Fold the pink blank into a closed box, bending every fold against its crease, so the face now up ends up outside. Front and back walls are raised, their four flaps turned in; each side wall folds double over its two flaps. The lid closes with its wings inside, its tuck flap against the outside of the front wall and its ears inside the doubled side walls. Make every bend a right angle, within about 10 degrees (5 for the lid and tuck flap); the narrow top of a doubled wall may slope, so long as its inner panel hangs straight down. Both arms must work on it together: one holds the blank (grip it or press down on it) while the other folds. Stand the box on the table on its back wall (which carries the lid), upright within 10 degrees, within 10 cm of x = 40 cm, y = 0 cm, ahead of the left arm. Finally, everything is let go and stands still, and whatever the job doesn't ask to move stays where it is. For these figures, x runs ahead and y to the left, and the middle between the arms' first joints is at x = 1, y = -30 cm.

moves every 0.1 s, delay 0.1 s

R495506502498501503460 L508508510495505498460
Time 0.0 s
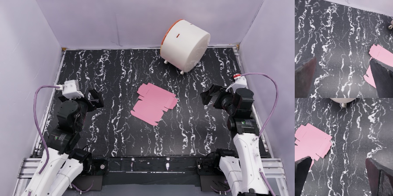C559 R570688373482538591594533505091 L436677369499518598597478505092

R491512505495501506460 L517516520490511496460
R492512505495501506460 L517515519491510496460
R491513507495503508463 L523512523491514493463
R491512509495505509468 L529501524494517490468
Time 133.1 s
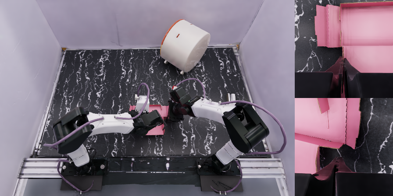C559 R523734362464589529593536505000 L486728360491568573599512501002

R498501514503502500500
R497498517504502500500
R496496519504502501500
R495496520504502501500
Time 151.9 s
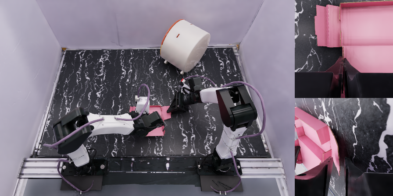C559 R526735376429569514570572502021 L486728359491568573599512501001

hold
R498498500500500500495
R497498500500500500495
R496497500500499500495
R496497501500499500495
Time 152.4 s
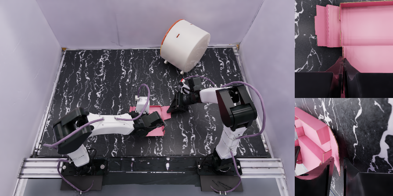C559 R526735375429569514570572502016 L486728359491568573599513501001

R497497501501499500495
R498496502501500500495
R499496503501500500495
R499496503501500501495
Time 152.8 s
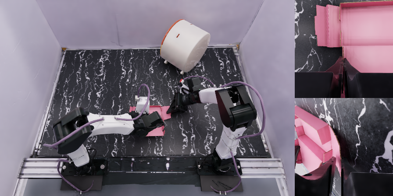C559 R525735375429569513570571503008 L486728359491568573599513501001

R499496503501500501495
R499496503501500501495
R499496503
R499496503
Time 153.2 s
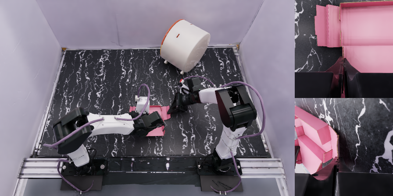C559 R525735375429569513570571503001 L486728359491568573599513501001

R499497503
R499497503
R499497503501500501508
R499497503
R499497503
R499497502
R499498501
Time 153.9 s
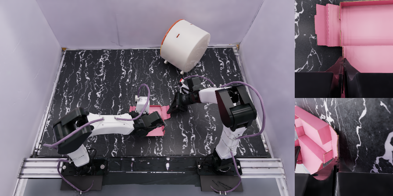C559 R525735375429569514570571503001 L486728359490568573599513501001

hold
hold
R499498500500500498490
R498497500500500496499 L500500499
R498496500500500492499
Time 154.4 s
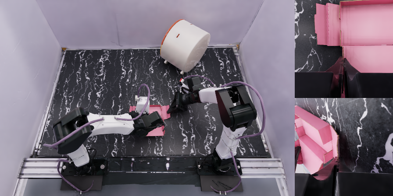C559 R524734376429569514570572503001 L486728359490568573599513501001

R498496499501500488499 L500500498
R498495498501500483499
R498493497502501479499
R498492497502501476499
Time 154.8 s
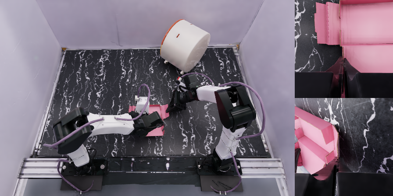C559 R522732376436576513577564504001 L486728359490568573599514501001

R500493497502501473499
R502496496501502471499
R504498495501502470499
R506502495501503469499
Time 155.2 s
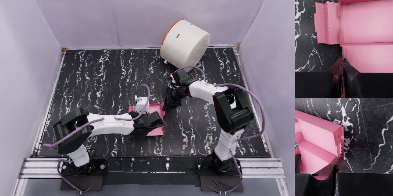C559 R518728377450586515587549507001 L486728359490568573599513502001

R507506494500503469499
R509511494499504468499
R512516493498504468499
R515516493498504474499
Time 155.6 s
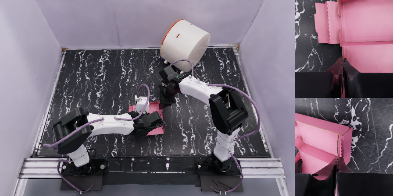C559 R514725377473595518596525509001 L486728359490568573599513502001

R512513493498504476499
R509511494499503477499
R509511493498502480499
R507512493498502481499
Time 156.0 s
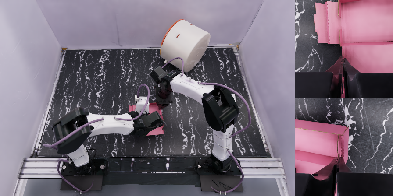C559 R513726377490598519599508508001 L486728359490568573599513502001

R506510494499502481499
R506509494498502484499
R507509494499502488499
R507509495499501492499
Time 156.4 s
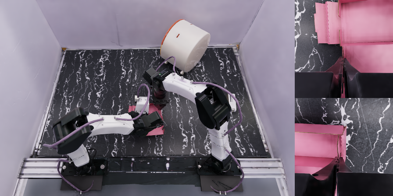C559 R513726377501598519600498507001 L486728359490568573599513502001

R507508494499501494499
R507508494499501494500
R507508494499501494500
R506508494498501495499
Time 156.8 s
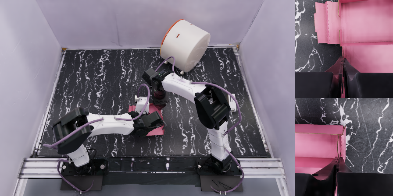C559 R513726376502598519600496506001 L486728359490568573599513502001

R506507495498500496500
R505505496498500497500
R504503496
R503502497
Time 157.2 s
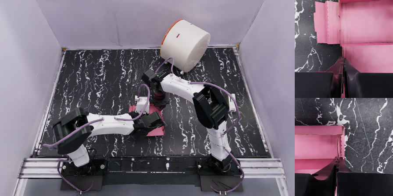C559 R514728376505598519600494505001 L486728359491568573599512501001

R502501497
R502501497
R501501498
R502501498
R502501498
R501501498
R501501498
R501501498
R501501498
R501501499
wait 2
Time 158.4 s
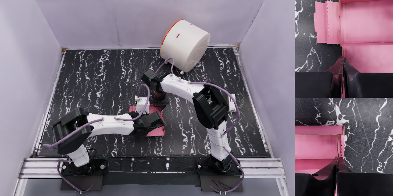C559 R514728376506598518600493505001 L486728358491568572599512501001

hold
L499500502
L499500503
L499500503
L499500503
L500500503
L500500503
L500500503
L500500503
L500500503
L500500503
L500500503
L500500503
L500500502
hold
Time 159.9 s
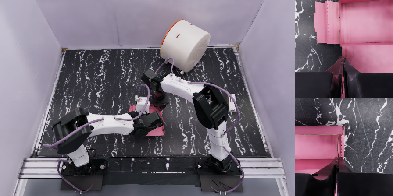C559 R514728376506598519600493505001 L486728359491568573599513501001

R501500498
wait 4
R503500499
R504500499
R505501499
R507501499
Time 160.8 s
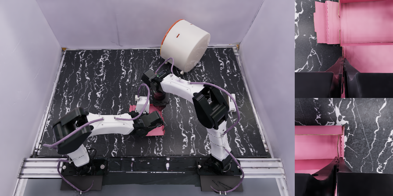C559 R514729376506598519600493505001 L486728359491568573599512501001

R505499500
R503497502
R501496503
R501496503
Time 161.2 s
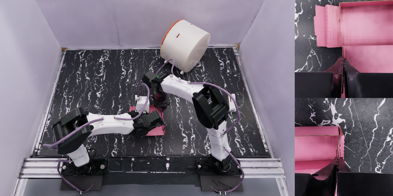C559 R515729375507598517599492505001 L487728359491568573599512501001

R501496503
R501496503
R501495503
R500495503
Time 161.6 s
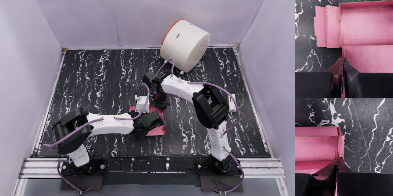C559 R516730375508598517599491506001 L487728359491568573599512501001

R499495503
R498495503
R498495503
R498495503
R498495503
R498495502
R498496502
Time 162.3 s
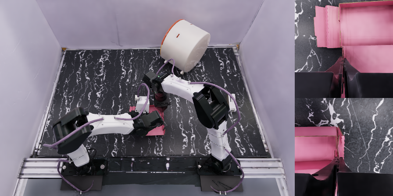C559 R516729375507598517599492506001 L486728359491568573599512501001

R498497502
R499499502
hold
hold
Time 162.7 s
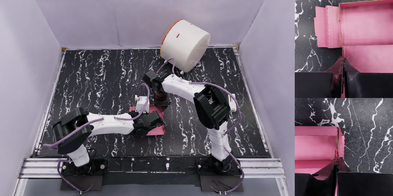C559 R516729375506598518600493507001 L486728359491568573599512501001

hold
hold
hold
hold
L500500498
L500500498
L500500498
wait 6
L501500498
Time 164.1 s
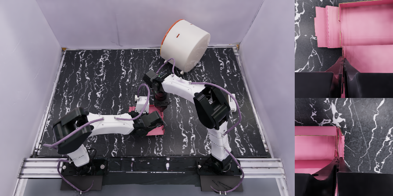C559 R516729375506598518600493506001 L486728359490568573599513502001

L501500497
L501500496
L500500496
L500500497
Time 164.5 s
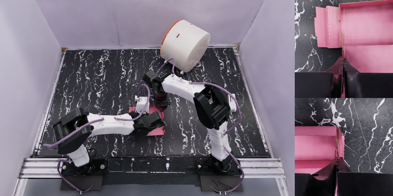C559 R516729375506598517600493507001 L486728359490567573599512502001

L500501497
L500501498
L500501498
L500501498
L500500498
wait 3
